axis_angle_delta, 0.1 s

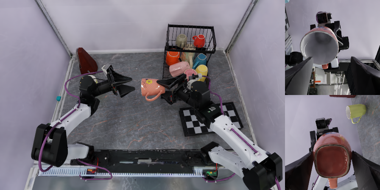R 266 -69 294, 71 66 -22, -21 -10 -97, 68. L 278 69 306, 35 -93 7, 7 10 99, 65. Camera -154 -20 965, 49 5 -87, 1 -100 -5

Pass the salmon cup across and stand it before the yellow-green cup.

right position: 0.0 -0.1 -0.4; rotation: -0.64 0.52 -0.57 0.9; gripper: 2.7
left position: 0.1 -3.8 0.7; rotation: -0.03 0.80 0.59 0.2; gripper: 6.6
